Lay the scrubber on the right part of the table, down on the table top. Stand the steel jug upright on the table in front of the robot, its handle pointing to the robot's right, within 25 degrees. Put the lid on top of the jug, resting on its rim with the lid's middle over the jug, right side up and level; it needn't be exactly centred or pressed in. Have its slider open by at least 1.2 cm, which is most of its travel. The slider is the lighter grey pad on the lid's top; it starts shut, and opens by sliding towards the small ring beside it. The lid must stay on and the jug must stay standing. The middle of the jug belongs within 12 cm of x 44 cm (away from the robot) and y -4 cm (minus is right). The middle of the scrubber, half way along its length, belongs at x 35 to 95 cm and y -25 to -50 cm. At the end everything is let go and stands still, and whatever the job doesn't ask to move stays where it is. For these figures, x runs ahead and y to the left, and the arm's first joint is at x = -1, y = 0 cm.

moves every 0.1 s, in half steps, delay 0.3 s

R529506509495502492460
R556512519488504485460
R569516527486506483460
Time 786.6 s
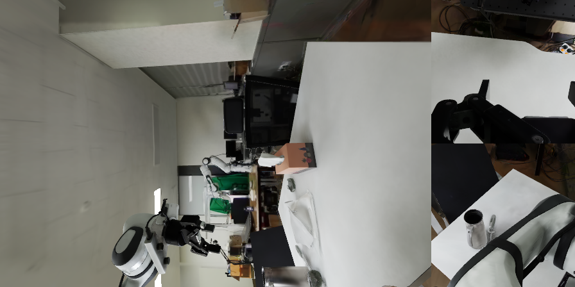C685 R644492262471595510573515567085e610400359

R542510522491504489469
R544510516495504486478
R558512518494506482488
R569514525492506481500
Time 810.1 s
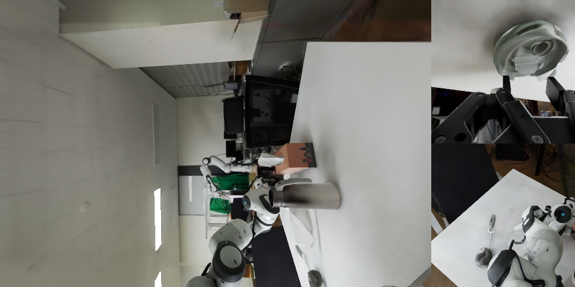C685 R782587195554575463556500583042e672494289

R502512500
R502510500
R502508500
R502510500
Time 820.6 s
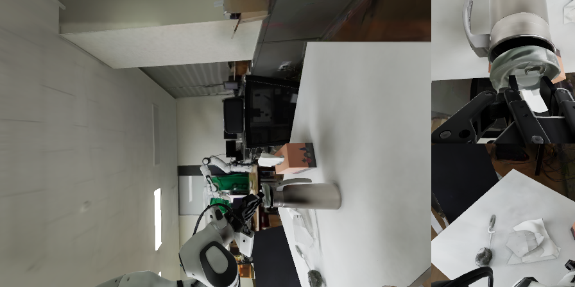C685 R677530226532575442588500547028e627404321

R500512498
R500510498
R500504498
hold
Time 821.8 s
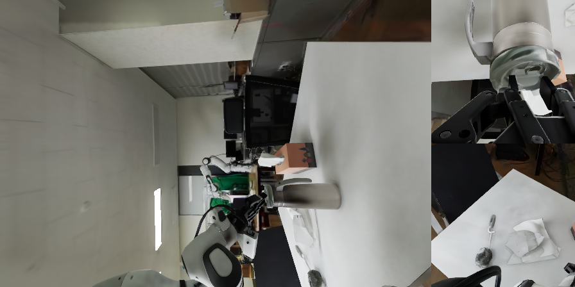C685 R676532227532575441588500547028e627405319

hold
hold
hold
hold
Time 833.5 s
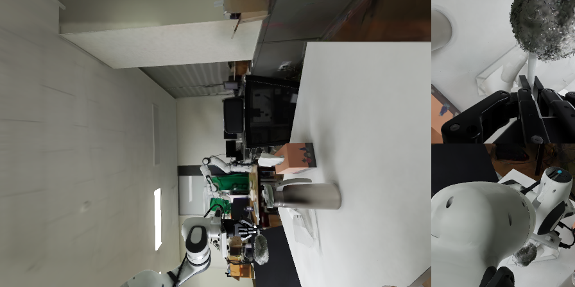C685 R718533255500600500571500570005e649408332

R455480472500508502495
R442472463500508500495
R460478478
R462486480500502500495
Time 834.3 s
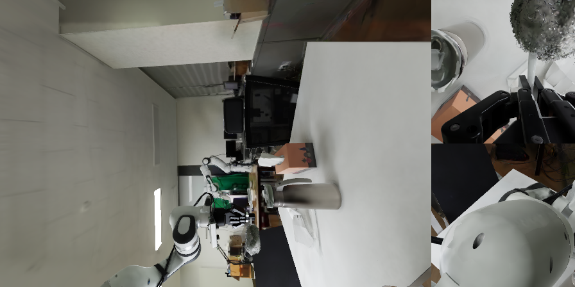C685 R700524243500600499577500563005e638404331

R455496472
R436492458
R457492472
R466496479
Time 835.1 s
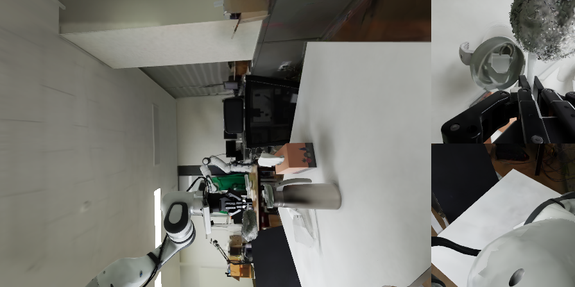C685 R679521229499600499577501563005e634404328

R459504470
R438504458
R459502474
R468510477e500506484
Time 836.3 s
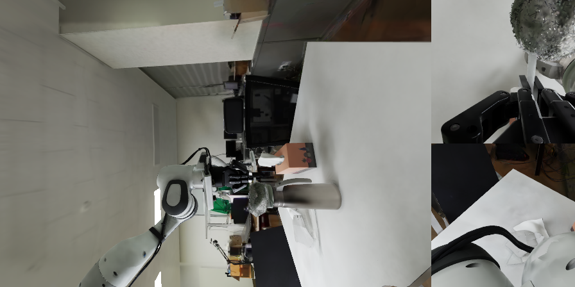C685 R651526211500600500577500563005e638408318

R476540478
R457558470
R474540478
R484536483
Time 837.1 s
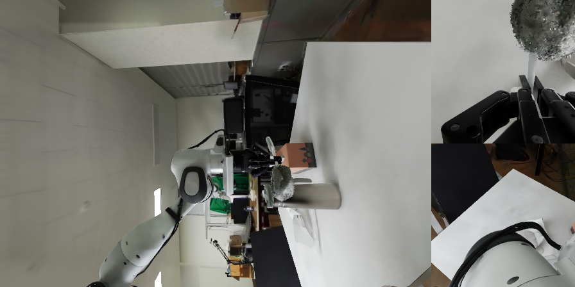C685 R637543202500600500577500563005e645417305

R480542482
R463564475e487538453
R478548480e489528465
R484538481
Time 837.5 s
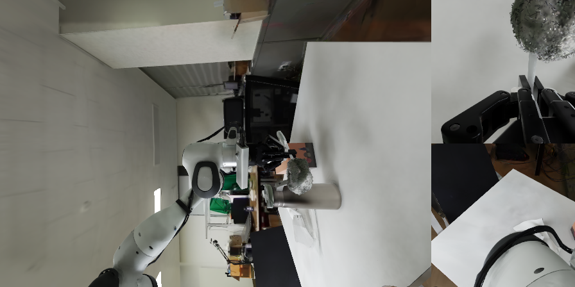C685 R632553199500600500577500563005e646424298

R480540482
R468564477
R476548480
R486540483
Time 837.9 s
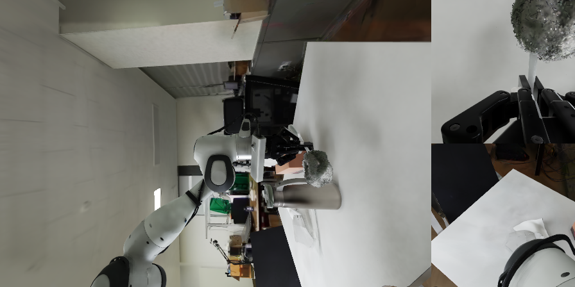C685 R626563195500600500577500563005e645430290

R486544485
R474568482
R478552484
R495534488
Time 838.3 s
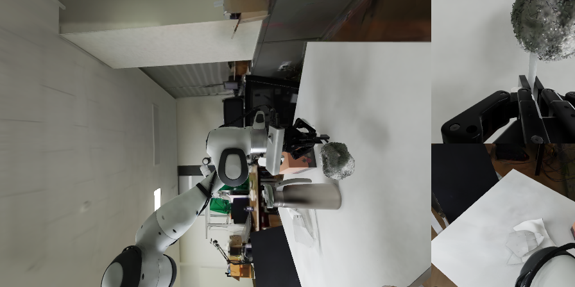C685 R621574192500600500577500563005e644438284

R503528494
R498540496
R493538495
R497524494
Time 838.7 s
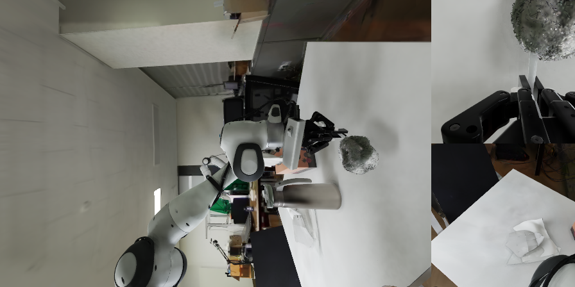C685 R618584189500600500577500563005e642446278

R502514496
R500516496
R498516496
R500512496
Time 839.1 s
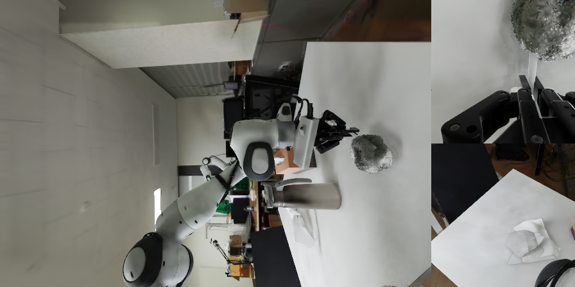C685 R617591189500600500577500563005e641450276

R500510498
R502512498
R500512498
R500506498
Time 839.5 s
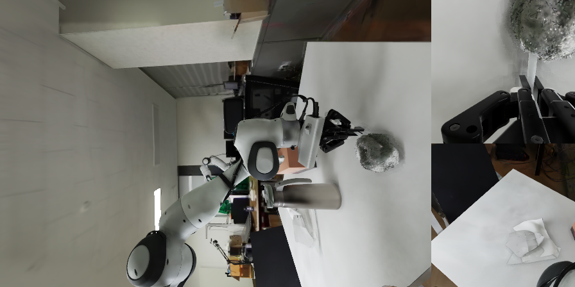C685 R617594189500600500577500563005e641453275

hold
hold
hold
R500500500500502500529
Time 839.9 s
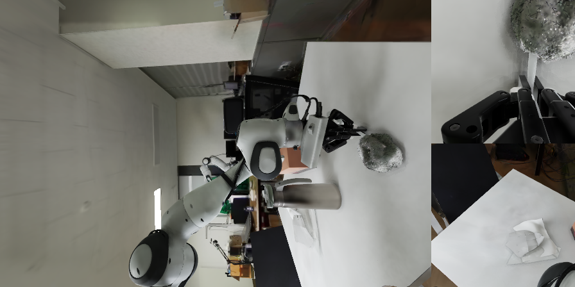C685 R617595189500600500577500563005e641454274

R500500500500502500529
R500500500500500500527
R500500500500500500519
R500500500500500500510
hold
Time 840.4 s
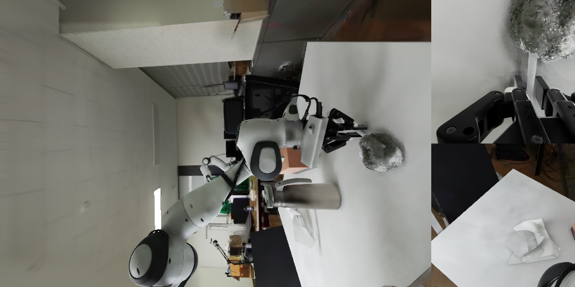C685 R617595188500600500578500563024e641454274

hold
hold
hold
hold
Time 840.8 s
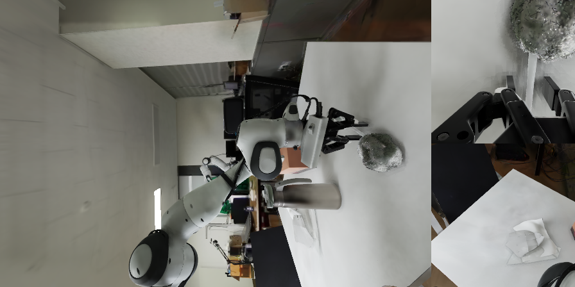C685 R617595188500600500578500563034e641452275

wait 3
R500458500500500500517
R500414500500500500517
R501386506500500500515
R501392510502500500506
R499450508
R498492504
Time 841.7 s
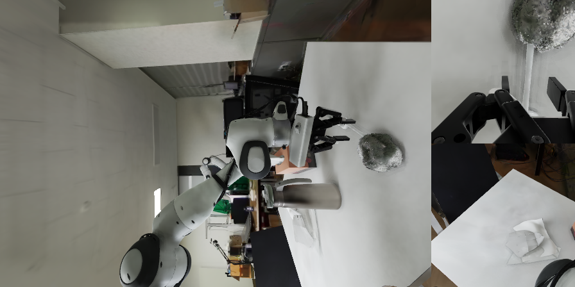C685 R617584187500600499578500563048e641447277

R496512502
R500506498
R504496498
hold
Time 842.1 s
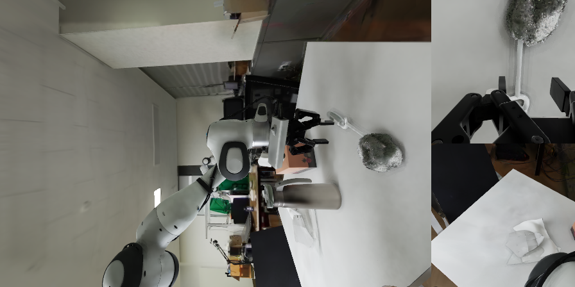C685 R616574189500600500577500563051e641439282

hold
hold
hold
hold
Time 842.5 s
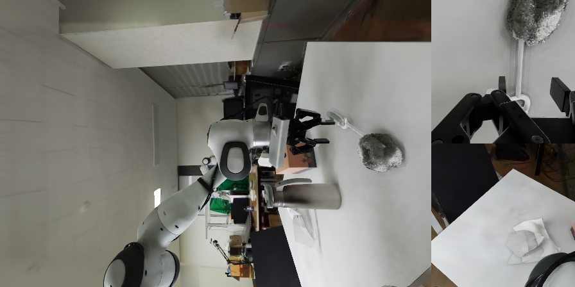C685 R617574188500600500578500563051e641440281

hold
hold
hold
hold
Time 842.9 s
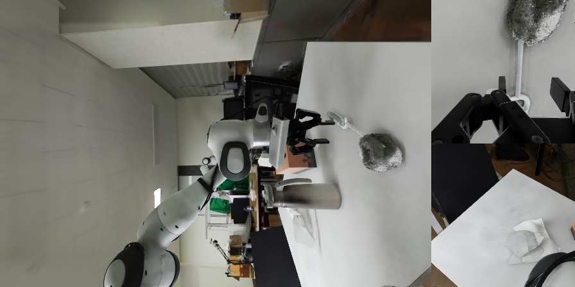C685 R617574189500600500578500563051e641440281

hold
hold
hold
hold
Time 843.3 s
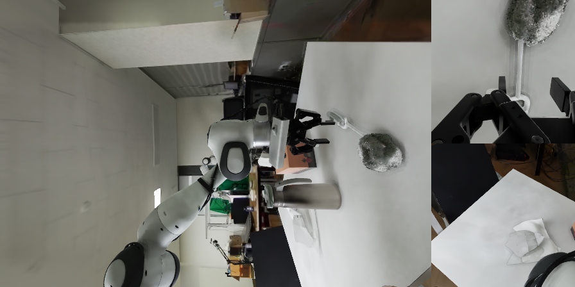C685 R617574189500600500578500563051e641440281

hold
hold
hold
hold
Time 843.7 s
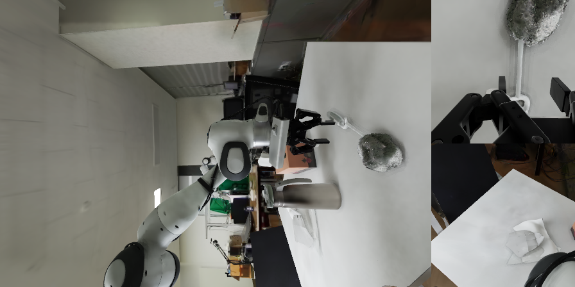C685 R617574189500600500578500563051e641440281

done
